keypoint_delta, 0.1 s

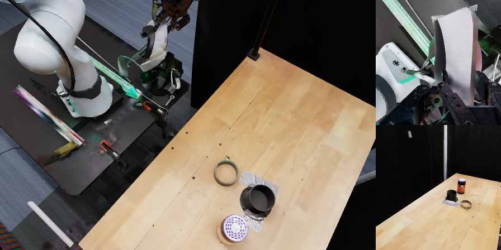R -87 584 691, -50 87 -5, 86 50 9, 38. Camera 807, 1 88 47, 100 -1 0

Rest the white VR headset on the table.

R546493489531514473464477471
